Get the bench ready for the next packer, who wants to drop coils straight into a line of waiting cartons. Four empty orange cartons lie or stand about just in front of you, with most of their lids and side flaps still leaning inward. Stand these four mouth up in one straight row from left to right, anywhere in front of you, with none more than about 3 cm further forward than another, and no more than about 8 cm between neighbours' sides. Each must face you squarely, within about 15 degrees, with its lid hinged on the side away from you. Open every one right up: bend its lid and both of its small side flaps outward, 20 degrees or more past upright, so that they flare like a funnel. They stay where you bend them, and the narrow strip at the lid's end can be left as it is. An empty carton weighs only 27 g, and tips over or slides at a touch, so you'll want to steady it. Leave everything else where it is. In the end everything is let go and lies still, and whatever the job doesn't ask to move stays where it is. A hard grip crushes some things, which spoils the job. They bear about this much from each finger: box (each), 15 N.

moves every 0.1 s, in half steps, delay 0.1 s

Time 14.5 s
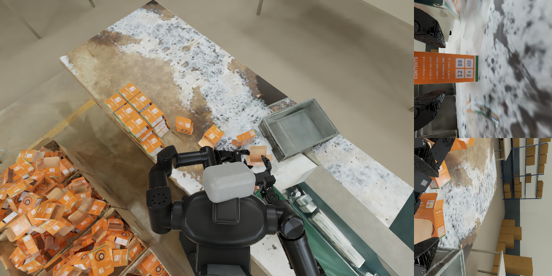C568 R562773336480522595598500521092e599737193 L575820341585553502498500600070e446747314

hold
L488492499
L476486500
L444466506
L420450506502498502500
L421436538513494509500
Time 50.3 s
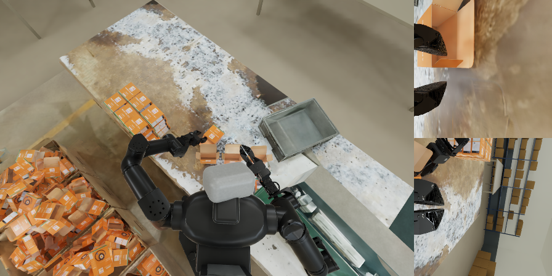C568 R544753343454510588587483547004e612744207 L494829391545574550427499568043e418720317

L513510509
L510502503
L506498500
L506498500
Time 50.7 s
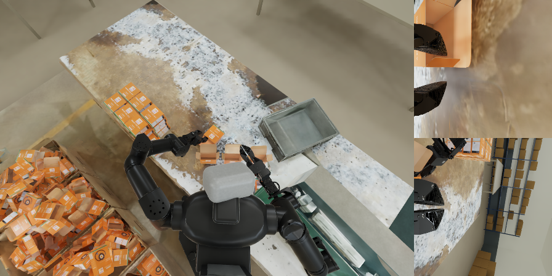C568 R544753343454510588587483547004e612744207 L495831392545575550427499568043e420722318

L506498500
L506498500
L504498500
hold
hold
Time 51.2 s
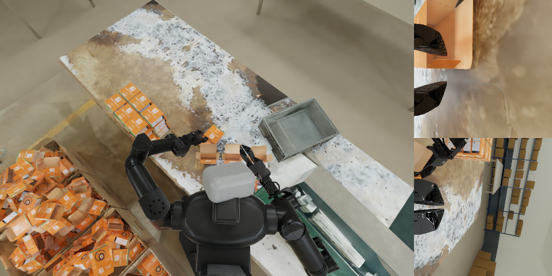C568 R544753343454510588587483547004e612744207 L496831392545574549427499568043e420722318

hold
L500500500500500500463
L500500500500500500463
L500500500500500500472
L500500500500500500491
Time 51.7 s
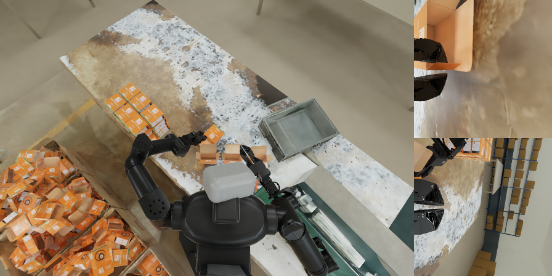C568 R544753343454510588587483547004e612744207 L496831392545574549427499568010e420722319

hold
hold
hold
hold
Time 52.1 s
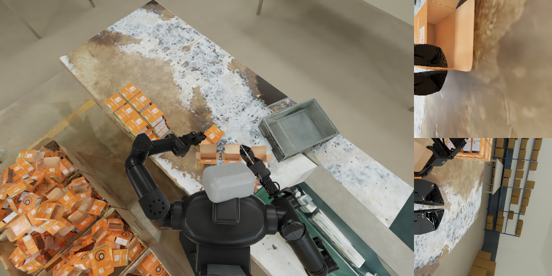C568 R544753343454510588587483547003e612744207 L496831392545574549427499568002e420721318

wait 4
L500500500500500500496
hold
hold
L500500500500500500508
hold
L500484500
L500468500
R500502502495502510500 L496446506500496498500
R502504504492506523500 L497434508500492494500
R502508506489508533500 L511418509497478482500
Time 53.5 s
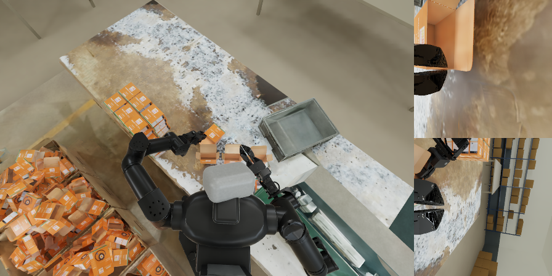C568 R544753343454510588587486547003e611744207 L497825391545575549426500568002e418719318

R502510506485508539500 L521410506494466472500
R503508508485510539500 L542408497493464466500
R503508508487510539500 L551410490493464466500
R501508508485510541500 L560418477493464466500
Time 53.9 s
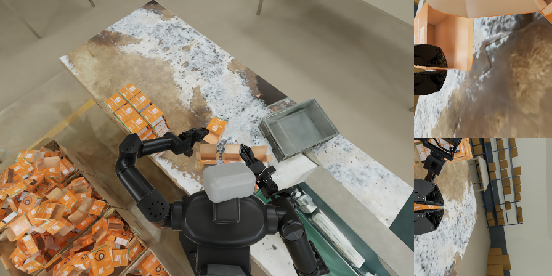C568 R544755345457506590589518541003e602748204 L502806392546568557414519547002e412716315

R501510508485510539500 L562420471493464464500e490534479
R499506510485510539500 L565426461493466464500e496546480
R499508510483510539500 L563428459493464464500
R495508514481510538500e483516509 L564432451495466464500
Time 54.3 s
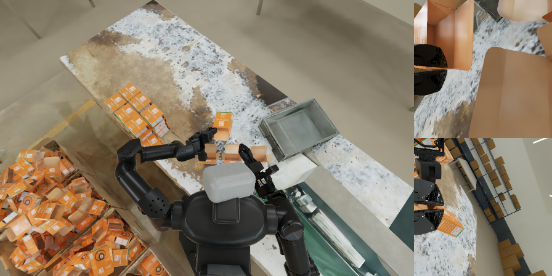C568 R544757347462505592582548531003e594751203 L514790387544559567412542521002e411722312

R491508517481510536500e493518519 L568436442495468462500
R474510532481506536500 L554454450496476470500
R466512549481504538500 L541468461496482478500
R475504542488504531500e492538549 L519484480497490488500
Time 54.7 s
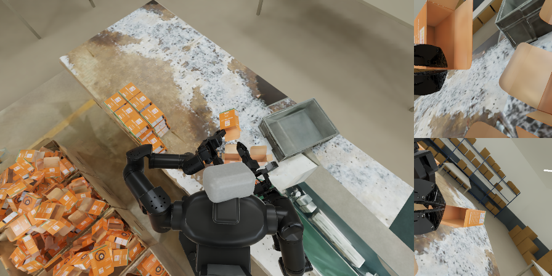C568 R541760352466510593567572517003e590755207 L525778378541551575421561501002e417731311

R488500529496502522500e515520535 L511496491
R491506511497498510500
R498502502
hold
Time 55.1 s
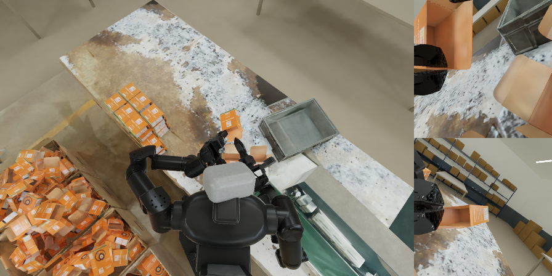C568 R539760357466509593557581513003e589760214 L527777376541551576423564499002e419733312

hold
hold
R504506520498498500500
R509510539494496498500
R518516553494496496500
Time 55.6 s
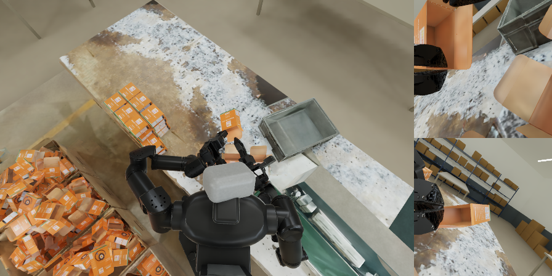C568 R539761358464511593557581512003e590761216 L527777377541551576423564499002e419733312

R520518553494496496500e539516565
R521530540e536508545
R522534526
R515534513
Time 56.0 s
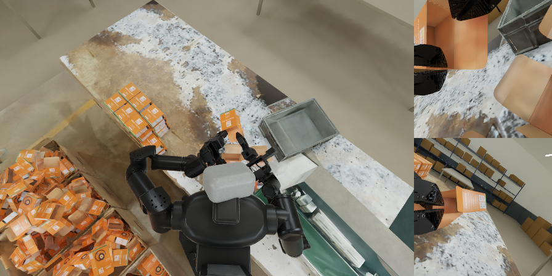C568 R542766367462515591558581511003e596764226 L527777377541551576423564499002e419733312

R513526511
R513494509
R513470507
R515446507
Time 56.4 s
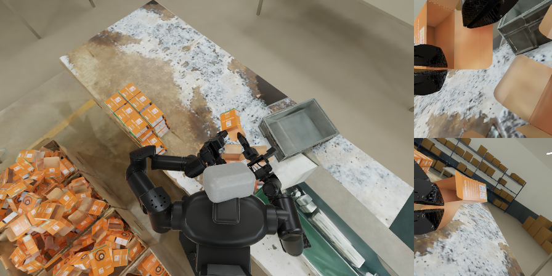C568 R545769369462516591558581510003e597764228 L527777377541551576423564499002e419733312

R515438507
R515444507
R510458505
R490490475
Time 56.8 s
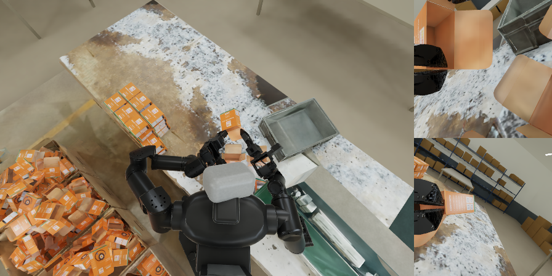C568 R547759370462516591558581510003e600764229 L527777377541551576423564499002e419733312

R470512446
R459526437
R464522445
R480512470
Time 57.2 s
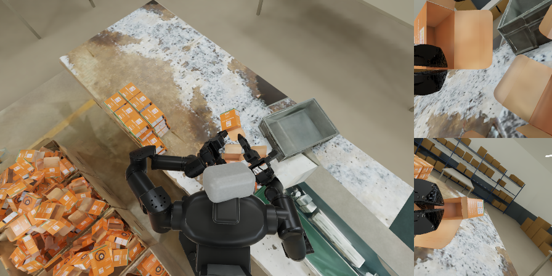C568 R543761361463515592559580511003e598762222 L527777377541551576423564499002e419733312

R491504489
hold
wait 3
R515502485503500488500 L481500491495494486500
R532506467506500473500 L465500485490488473500
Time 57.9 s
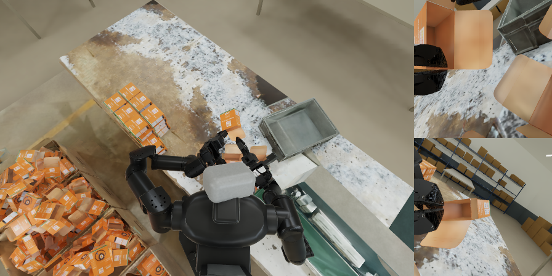C568 R542762358463516591559580511003e597759217 L526776376542550576425566498002e418734310

R546512450507500459500 L446506478483482461500
R552512442508502453500 L440504475478480456500
R555514439508502451500 L436506475476476454500
R557516439508500451500 L436504475478476454500
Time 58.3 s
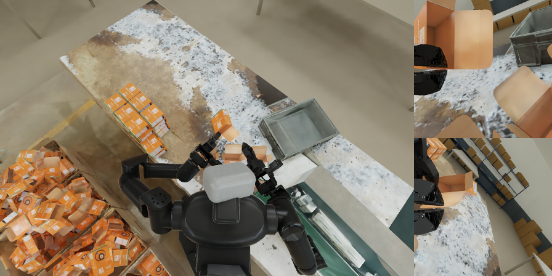C568 R550763350468519593577562514003e604751209 L518777373546547575444581483002e410736302

R563516439508500451500 L440506475478476456500
R567518439508500453500 L438508477479474458500
R574518442510498453500 L444506476479472458500e468508430
R582520445512496453500 L444508476477470458500e470506428
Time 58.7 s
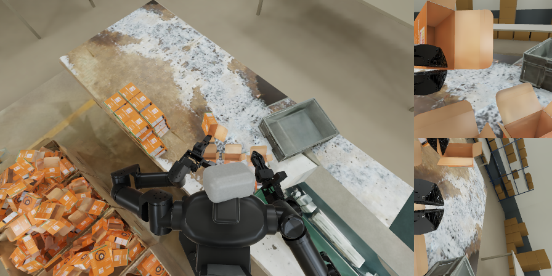C568 R565764337477520595595526518003e609732196 L504779368547544577483590460002e401738287

R557520461507496461500 L446510478477470458500
R530518476500496472500e493470483 L444510482477470460500
R511504491501498486500e493488492 L448510482479468462500
R506502498 L451510484479466462500
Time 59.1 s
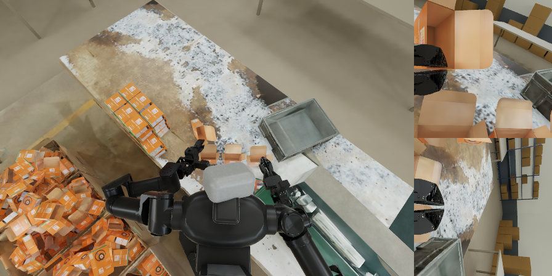C568 R574766331478521595598501522003e610721191 L494782363543544579520580444002e396738274

L454516482477466462500
L455516486479466464500
L461518485479464464500
L459524485477462464500e522534424
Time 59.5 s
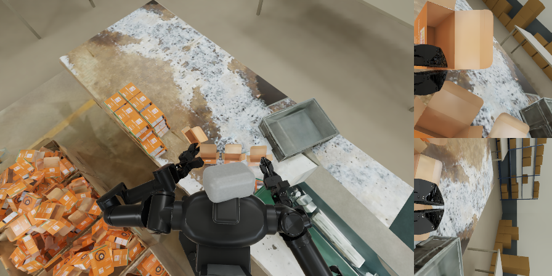C568 R574766330479520596598500522003e609721190 L485786359536547581554560441002e395740262

L463526485479462466500e534544421
L463528485479458466500
L469532484477458466500
L471534488477458468500
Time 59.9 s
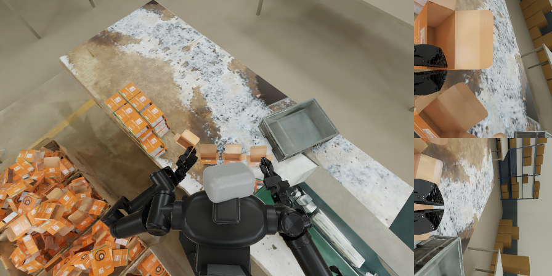C568 R574767330479521596598500521003e609721191 L478792355525553581581534453002e402748247

Re510496505 L473534488478456470500
Re512494505 L475534488478456470500
L481532491478462474500
L483532493478468480500
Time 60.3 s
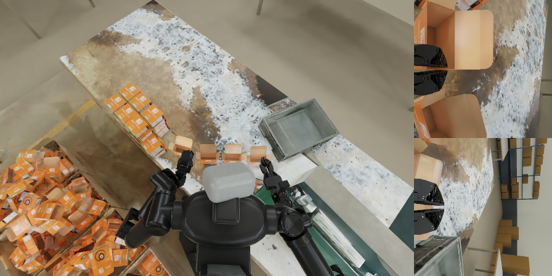C568 R574766330479520596598500522003e610720191 L473799352515561578596511473002e415758237

L494530502489482489500
L502534506498494496500
L506528502
L506520498
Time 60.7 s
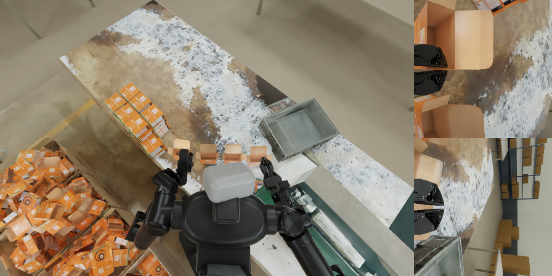C568 R574767330479521596598500521003e610720191 L472807351509567574599501487002e425763235

L502508500
hold
hold
hold
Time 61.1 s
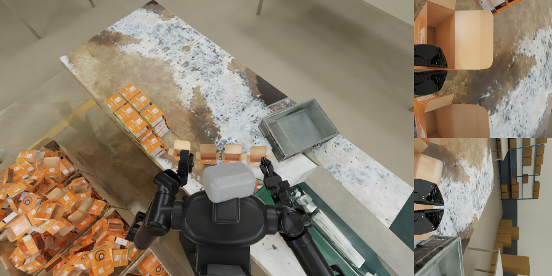C568 R574767330479521596598500522003e611720191 L472809351510567573599500487002e424763235

hold
L500498500502500500514
L500498500500500500506
hold
L500496504
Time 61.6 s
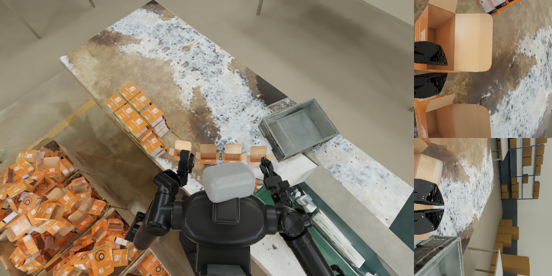C568 R574767330479521596598500522003e611720191 L472809351510568573599501486008e424762234

hold
hold
hold
hold
L500488498510500499500
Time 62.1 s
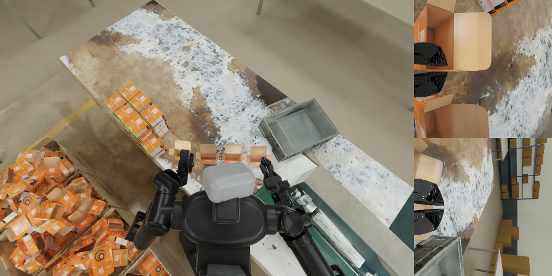C568 R574767330479521596598500522003e611720191 L472809351510567573599501487006e424762234

L502474494518502499500
L507480481525504508500
L507482483529504516500
L516502477528508528500
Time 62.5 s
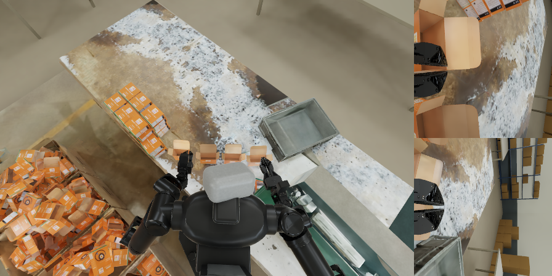C568 R574767330479521596598500522003e611720191 L471803353507556583599505488006e421758229

L515512483531508540500
L521518484530512544500
L521516486530514544500
L517514491530516546500
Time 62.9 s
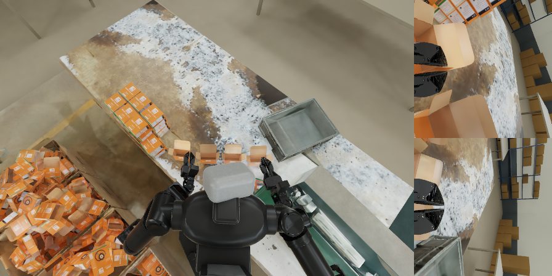C568 R574767330479521596598500522003e611720191 L472801351499532595592538488006e417756229

L515516491526516548500
L512514495519512539500e501506516
L510512495514510529500e503506510
L503508482507506509500
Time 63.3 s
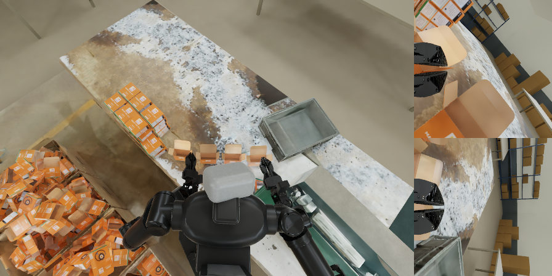C568 R574767330479521596598500522003e611720191 L475802350501514599575565490006e416757233

L500502470502504496500
L497500456499504490500
L496498450501504488500
L495500458499504492500
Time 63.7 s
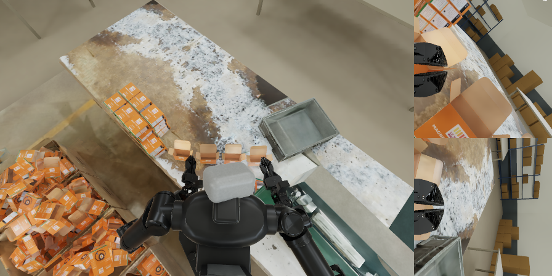C568 R574767330479521596598500522003e611720191 L475802344504511599577563490006e414754231

L495504468498502494500
L497500482
L499504492
hold
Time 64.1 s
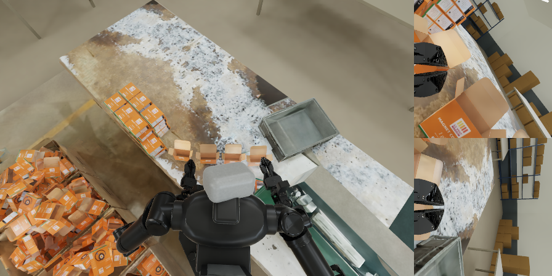C568 R574767330479521596598500522003e611720191 L474801339505511599579560489006e411751229

hold
hold
L487494493495502490540
L477486486490502479540
L467476483486504471540
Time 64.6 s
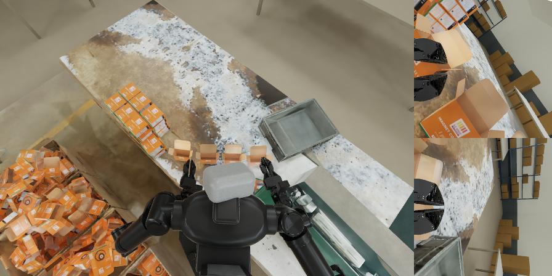C568 R574767330479521596598500522003e611720191 L473801338506513599583555487024e409749229

L462474479483504465527
L467476485488504473516
L477484486491504483507
L487492493493502492500
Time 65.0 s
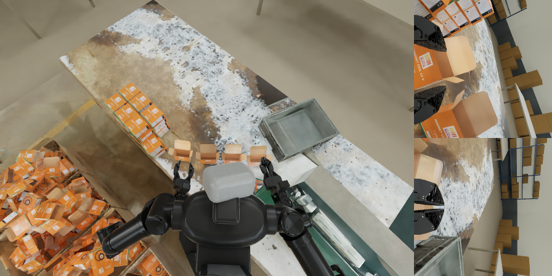C568 R574767330479521596598500522003e611720191 L466797335512521597592534481059e399738229

L498496496
hold
hold
hold
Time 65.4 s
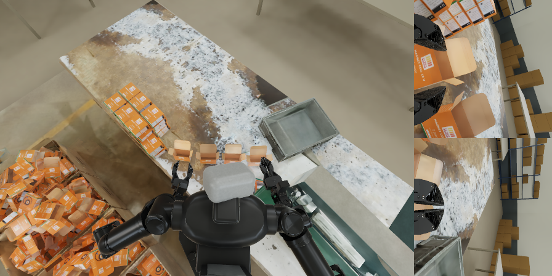C568 R574767330479521596598500521003e611720191 L465796334513523597593532480059e397735230

hold
hold
hold
hold
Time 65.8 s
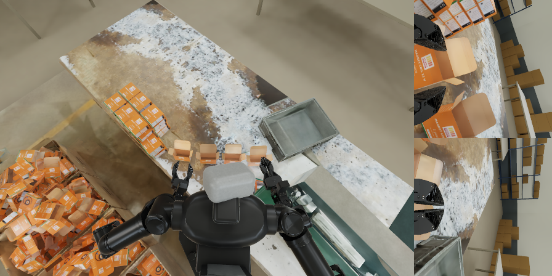C568 R574767330479521596598500521003e611720191 L465796334513523596593532480059e397735230

hold
hold
hold
hold
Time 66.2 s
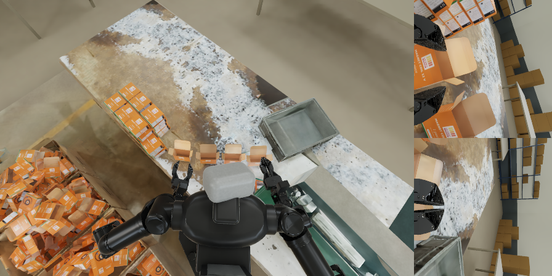C568 R574767330479521596598500521003e611720191 L465796334513523596593532480059e397735230

hold
hold
hold
hold
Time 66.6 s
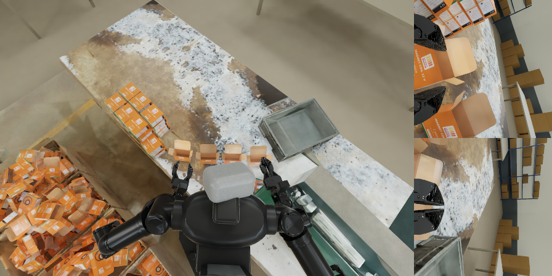C568 R574767330479521596598500521003e611720191 L465796334513523596593532480059e397735230

done
